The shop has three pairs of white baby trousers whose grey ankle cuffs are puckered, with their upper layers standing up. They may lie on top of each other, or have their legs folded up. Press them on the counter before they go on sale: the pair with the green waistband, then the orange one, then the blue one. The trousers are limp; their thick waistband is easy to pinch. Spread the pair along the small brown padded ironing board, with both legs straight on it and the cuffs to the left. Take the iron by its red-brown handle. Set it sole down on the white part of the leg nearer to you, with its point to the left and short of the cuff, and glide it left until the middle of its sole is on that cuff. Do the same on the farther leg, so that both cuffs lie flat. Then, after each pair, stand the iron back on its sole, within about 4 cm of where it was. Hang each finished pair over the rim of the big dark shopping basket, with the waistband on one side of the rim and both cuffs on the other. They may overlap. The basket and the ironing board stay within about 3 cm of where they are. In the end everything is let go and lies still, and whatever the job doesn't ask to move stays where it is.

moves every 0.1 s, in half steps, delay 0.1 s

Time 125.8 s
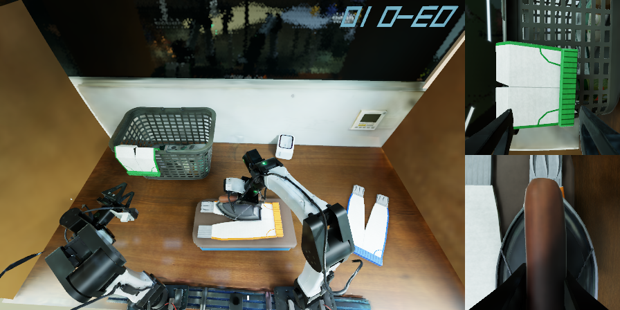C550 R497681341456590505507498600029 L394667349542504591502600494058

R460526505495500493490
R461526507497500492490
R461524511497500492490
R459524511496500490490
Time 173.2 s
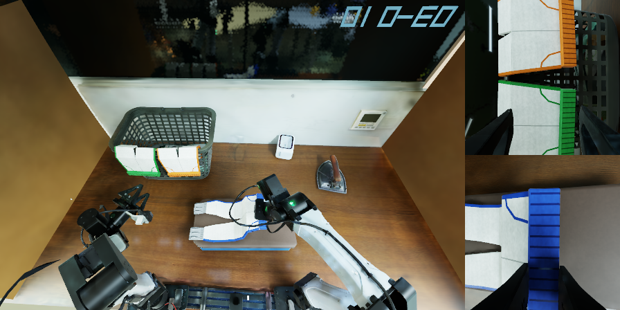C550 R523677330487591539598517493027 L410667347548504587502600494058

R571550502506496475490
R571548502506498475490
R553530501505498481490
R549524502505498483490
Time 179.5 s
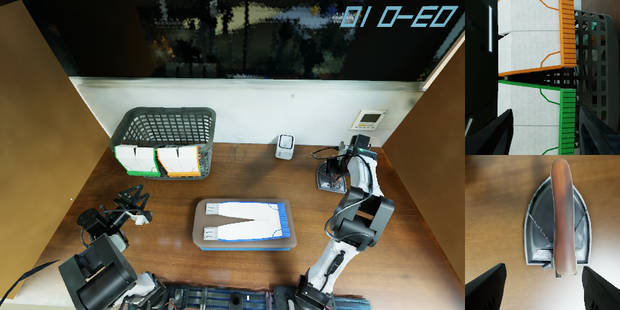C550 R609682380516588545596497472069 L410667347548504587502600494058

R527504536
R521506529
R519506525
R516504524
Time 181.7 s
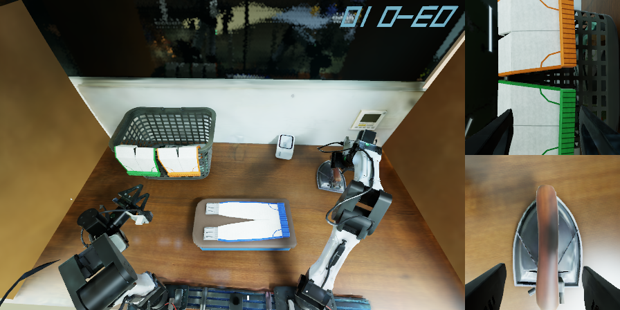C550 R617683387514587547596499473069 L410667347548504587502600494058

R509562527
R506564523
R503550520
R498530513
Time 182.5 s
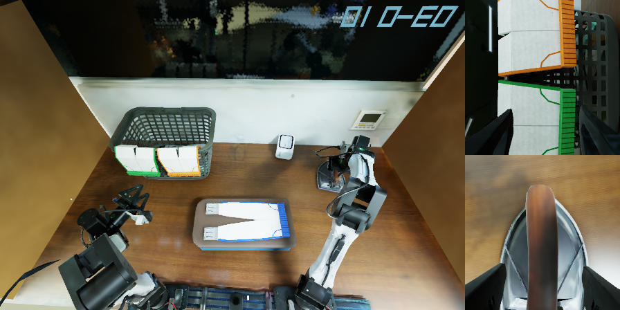C550 R620695393514587547596499473069 L410667347548504587502600494058

R496524511
R496518513
R496516513
R496514511
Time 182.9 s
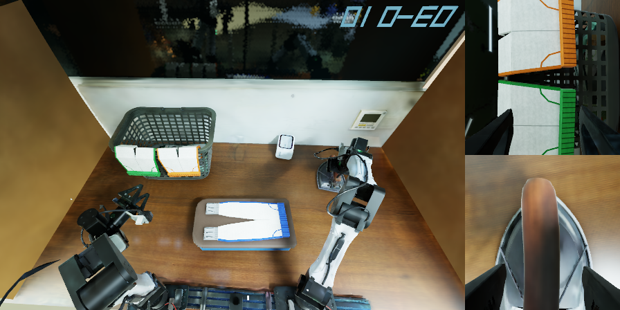C550 R620699394513588546596500473069 L410667347548504587502600494058

R496506511
R494500511
R493498509
R493498509
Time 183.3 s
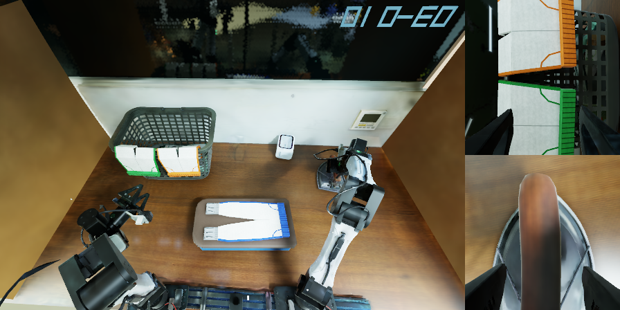C550 R620701394513588546596500473069 L410667347548504587502600494058

R493500509
R495500505
R496502503
hold
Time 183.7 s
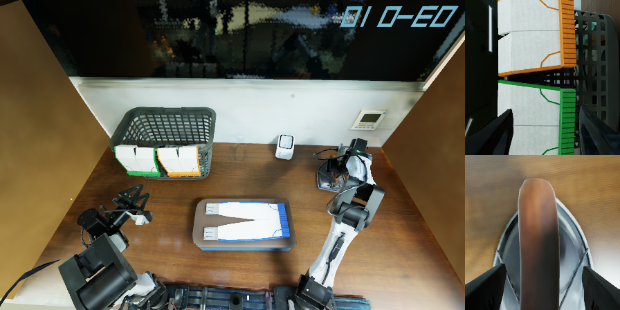C550 R621700394513587547596500473069 L410667347548504587502600494058

hold
R496502501
R496502501
R496502501
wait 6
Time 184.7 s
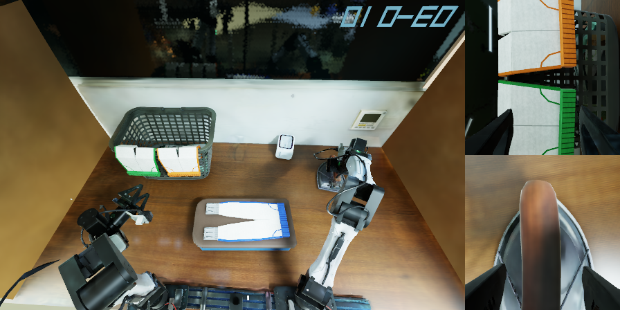C550 R621700395513587547596499474069 L410667347548504587502600494058

hold
hold
R500500498500500500460
R502500498500500500460
R500502498498500500460
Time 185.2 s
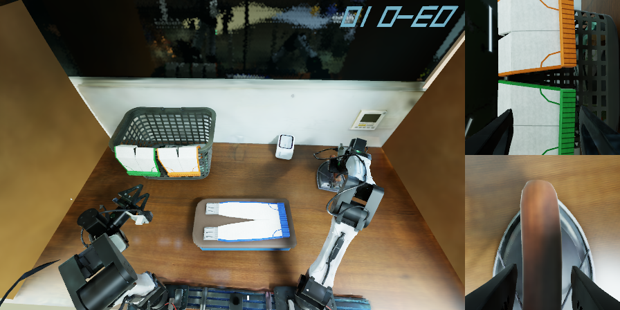C550 R620701395513587547597500474031 L410667347548504587502600494058

R504500497498500498470
R506500497500500498472
R506500497500500498472
R504500497498500498472
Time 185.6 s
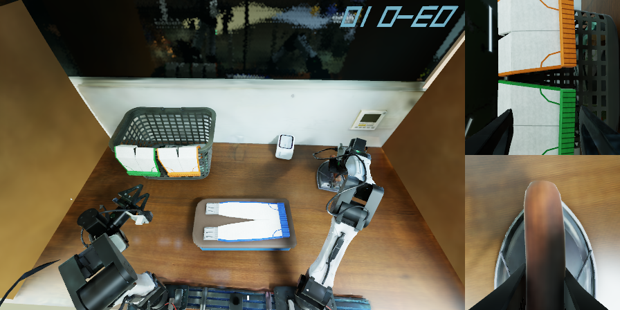C550 R620701395513587547597500474029 L410667347548504587502600494058

R504488497500500498490
R504476499502500498490
R502446498506500497490
R500414498511498496490
R488394490511494496490
R475372484513488494490
R459354477515480493490
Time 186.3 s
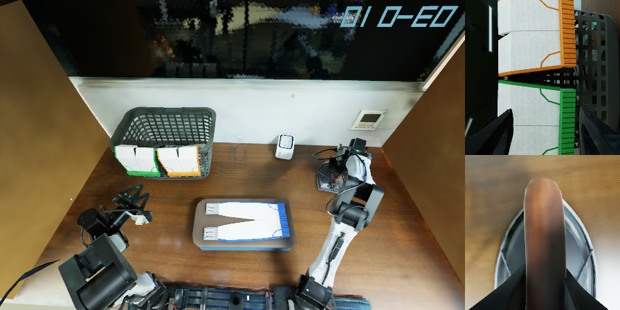C550 R619701393511589544597501475029 L410667347548504587502600494058

R467354487521484492490
R476354502527486489490
R487354517531490489490
R489352520532492488490
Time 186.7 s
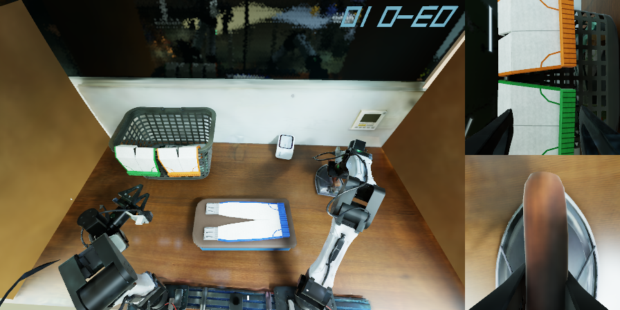C550 R615701388506592538598502479029 L410667347548504587502600494058

R489352520532492488490
R489352520532492488490
R491354520532494488490
R494356521532494488490
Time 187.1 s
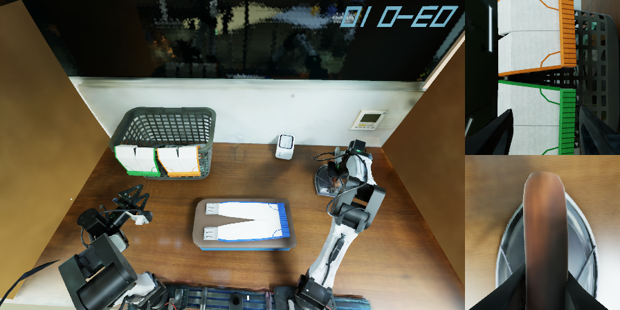C550 R614701387506592538598502481029 L410667347548504587502600494058

R500358522532496488490
R487346506531490489490
R472344491524486488490
R457354475519480491490
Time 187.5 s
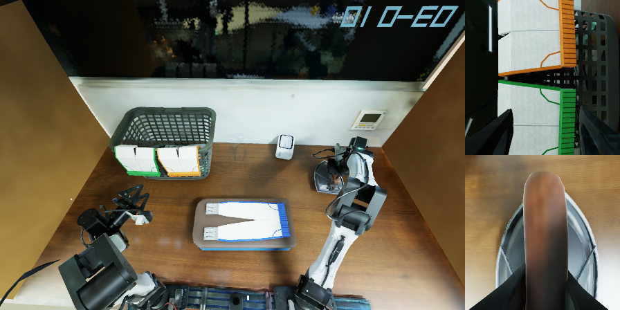C550 R611693388504590543599503485028 L410667347548504587502600494058

R446374469515476493490
R440398468511474496490
R439412466508472497490
R439416464508472497490
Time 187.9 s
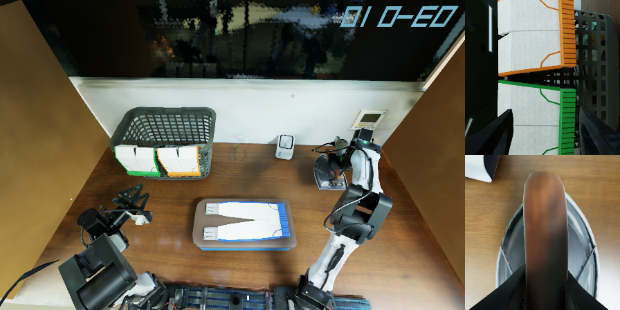C550 R602676382499589545600502498028 L410667347548504587502600494058

R441414466508472497490
R444408467511474496490
R441414466511472496490
R439418466513468496490
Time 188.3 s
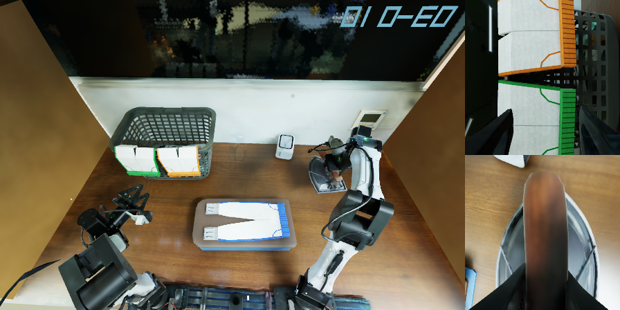C550 R593669375493590542599503510028 L410667347548504587502600494058

R433440463514464498490
R426462458512460500490
R421484453509456503490
R418498451505454503490
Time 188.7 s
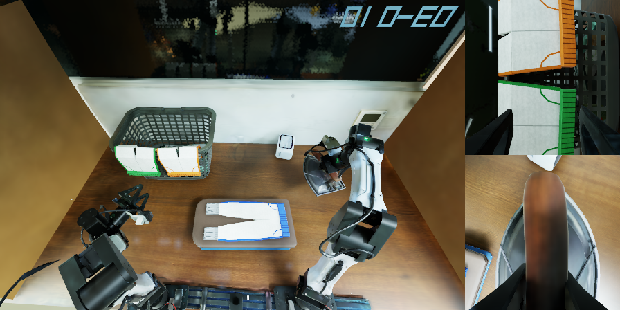C550 R583662369488589544596500527028 L410667347548504587502600494058

R417500452505454505490
R417500454507454505490
R417496454507454507490
R415496454507452507490
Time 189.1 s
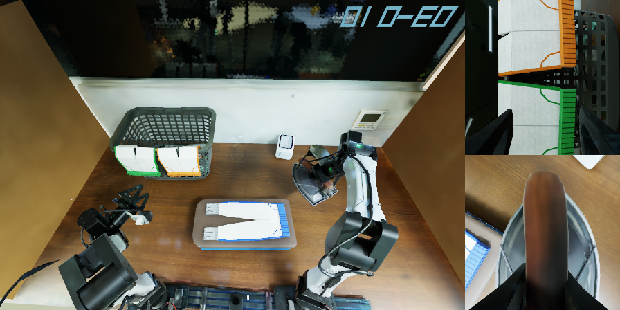C550 R571663360479589539588500548028 L410667347548504587502600494058

R415498452505452507490
R413502452504452510490
R413506452504454510490
R413508452502454512490
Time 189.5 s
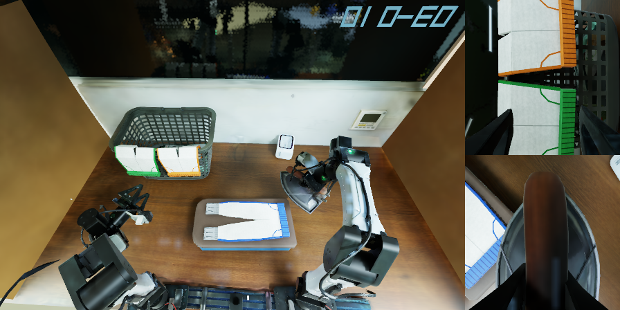C550 R559663351471589535574498567028 L410667347548504587502600494058

R414510450500454512490
R414510450500456512490
R412512448498456513490
R412514448496456515490
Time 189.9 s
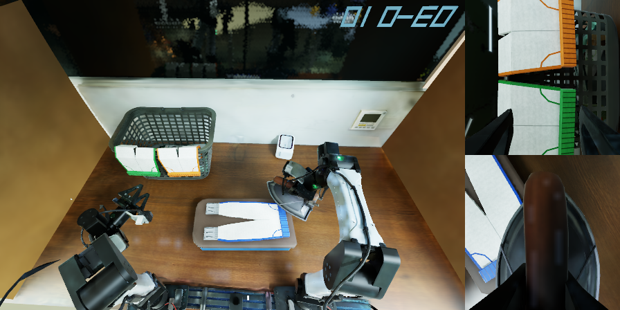C550 R547664343465589528557496582028 L410667347548504587502600494058

R412514446495456515490
R412516446495456515490
R412516446492456514490
R413516444492458514490
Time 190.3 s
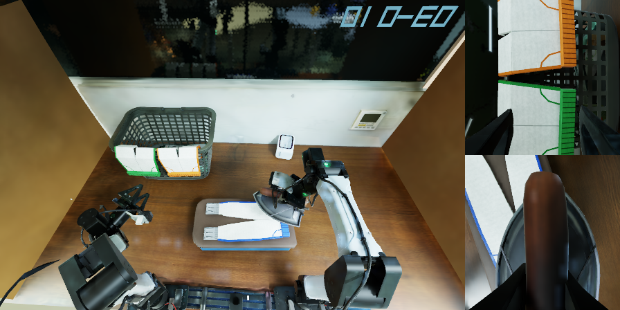C550 R534665334460589520536495593028 L410667347548504587502600494058

R413518444490458514490
R415518442488460514490
R418526447488468514490
R427530452488478512490
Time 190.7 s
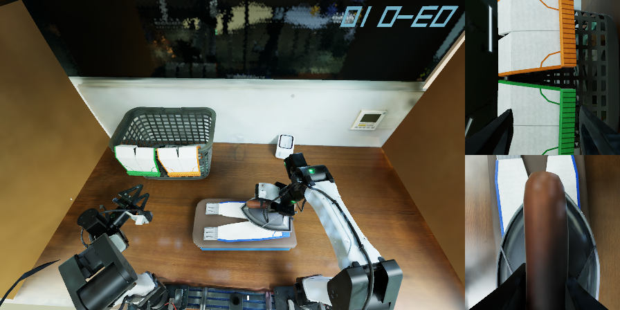C550 R522667325456589511513495599028 L410667347548504587502600494058

R443528461486486513490
R454528467484496511490
R461528474484502511490
R463528476483504509490
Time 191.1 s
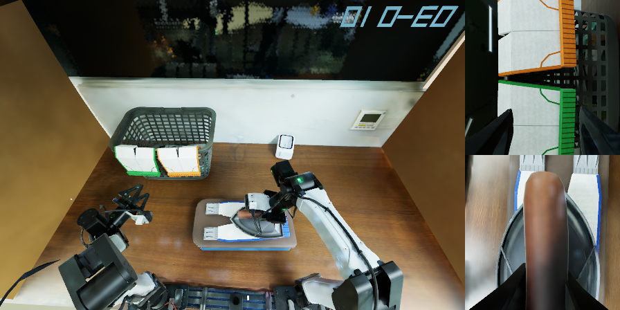C550 R515670320454589507503494600028 L410667347548504587502600494058

R468526477483504509490
R472522480483504507490
R477520484485504507490
R477520486485504507490
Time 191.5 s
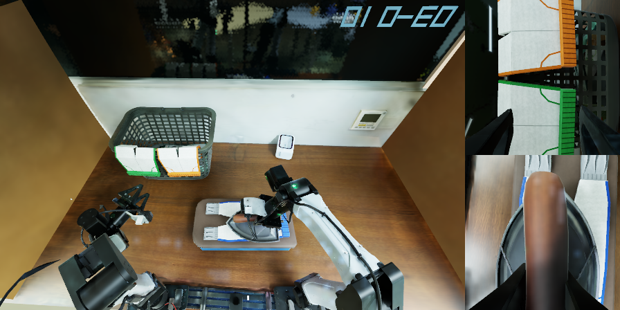C550 R511672317454588506503495600028 L410667347548504587502600494058

R477520486485504507490
R477522484485504507490
R479520485485504507490
R484516489485504507490
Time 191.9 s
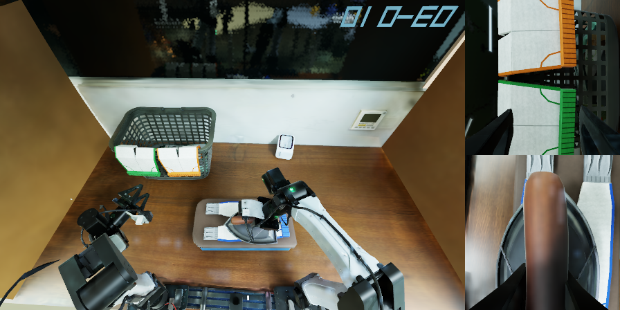C550 R509674316454588506503495600028 L410667347548504587502600494058

R486512492487504506490
R487510494487502506490
R486510492487502506490
R486512492487502506490
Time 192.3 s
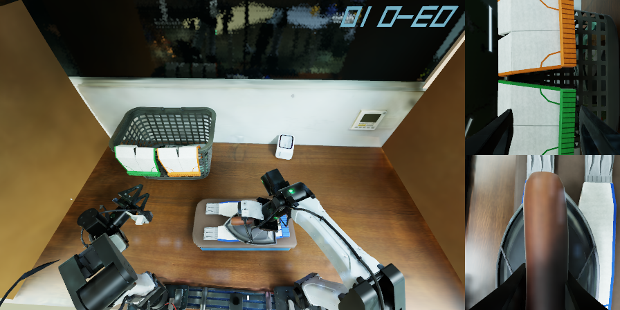C550 R509674316454588506504495600028 L410667347548504587502600494058

R486512492487500506490
R489510494489500506490
R491508495490500504490
R494508499492500501490
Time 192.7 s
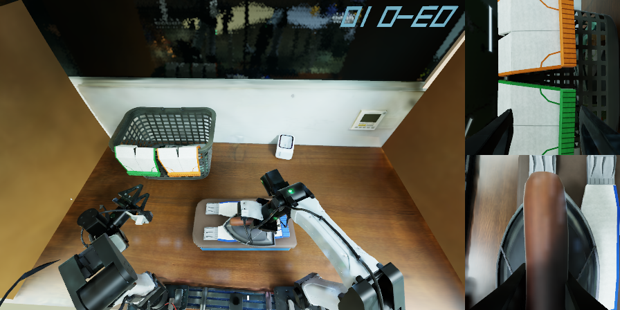C550 R508675315451587504505498600028 L410667347548504587502600494058

R498508500
R500504500
hold
hold
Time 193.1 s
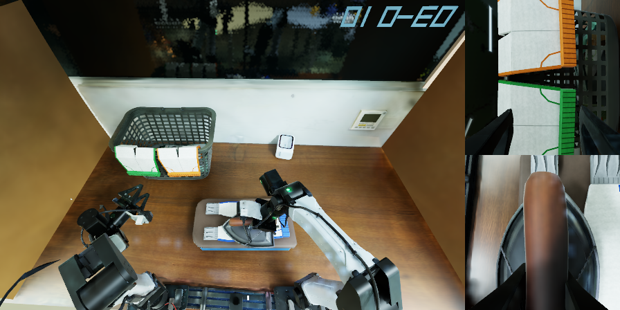C550 R508676315451587502505501600028 L410667347548504587502600494058

hold
R500508500
R500516502
R502534502
R504548499500498500490
R504546497
R504538497
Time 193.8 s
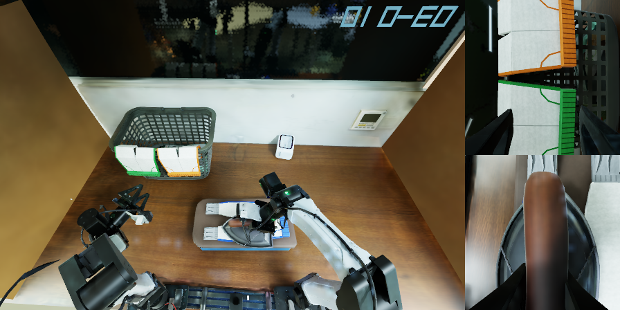C550 R507680316450586503505499600029 L410667347548504587502600494058

R501532496497498494490
R497532494497498492490
R489530496496498489490
R481528495496500490490
